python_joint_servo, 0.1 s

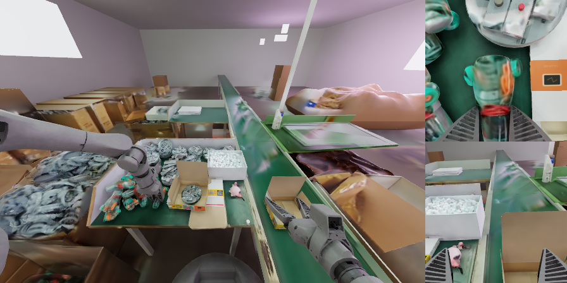R joints -129 4 7 -162 6 -18 6, 335 -254 187, 92 1 -40, -1 -100 -4, 119. L joints -65 61 149 -106 -135 34 33, 444 328 20, 12 1 -99, -5 -100 -1, 38. Base. Camera 48 25 653, 84 0 -54, 0 -100 0
right.servo_j([-2.247, 0.074, 0.131, -2.836, 0.108, -0.306, 0.112])
right.gripper.move(0.119)
left.servo_j([-1.129, 1.069, 2.607, -1.847, -2.359, 0.599, 0.576])
left.gripper.move(0.038)
base.move(0.000, 0.000, 0.000)

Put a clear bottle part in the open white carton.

left.gripper.move(0.032)
